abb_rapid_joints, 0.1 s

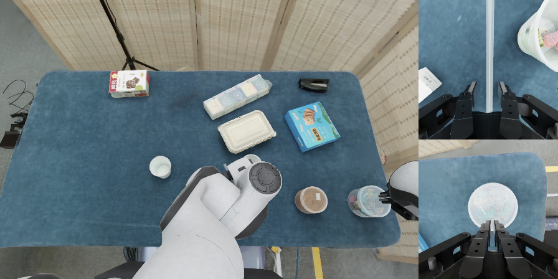R joints -11 -3 -30 -146 -1 143 5, 346 -543 143, 1 1 -100, -100 0 -1, 6. L joints -70 23 19 -133 -16 153 -113, 339 -140 30, 0 1 -100, 50 -86 -1, 31. Camera 244 -36 821, 35 2 -94, 6 -100 0
T_ROB_R: MoveAbsJ [-11.0,-2.5,-29.8,-145.5,-1.2,143.3,5.2], vmax, fine, tool0;
T_ROB_R: g_MoveTo 6.3;
T_ROB_L: MoveAbsJ [-69.7,23.1,18.6,-132.6,-15.7,153.3,-113.3], vmax, fine, tool0;
T_ROB_L: g_MoveTo 30.7;

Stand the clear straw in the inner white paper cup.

T_ROB_R: MoveAbsJ [-10.9,-6.3,-29.2,-145.7,-5.0,139.8,9.0], vmax, fine, tool0;
T_ROB_L: MoveAbsJ [-69.2,23.9,17.9,-132.2,-16.5,154.1,-112.5], vmax, fine, tool0;
